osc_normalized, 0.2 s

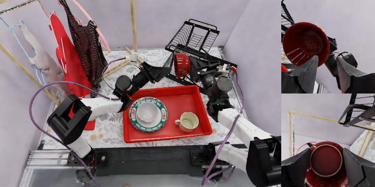R 368 -198 299, 96 23 15, 18 -10 -98, 64. L 313 -77 325, 53 -76 37, -62 -5 78, 37. Camera -128 22 850, 52 2 -86, 0 -100 -3

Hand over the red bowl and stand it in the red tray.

[0.001, -0.001, 0.016, 0.005, -0.012, 0.000, 0.49, 0.034, -0.087, 0.015, 0.006, 0.000, 0.002, 0.17]
